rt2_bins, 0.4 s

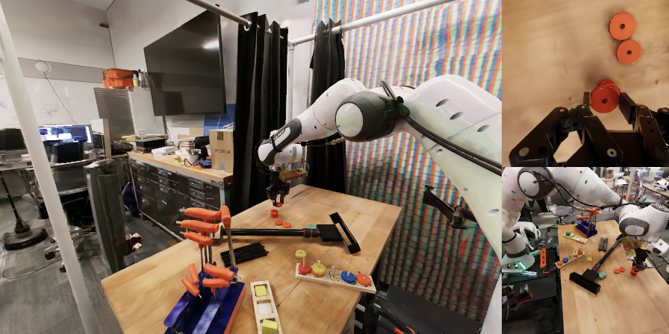R 680 -267 74, 0 -3 -100, 20 98 -3, 35. Camera 140 457 474, 68 -69 -24, -71 -70 -2

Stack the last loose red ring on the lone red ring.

0 128 128 118 128 128 128 255
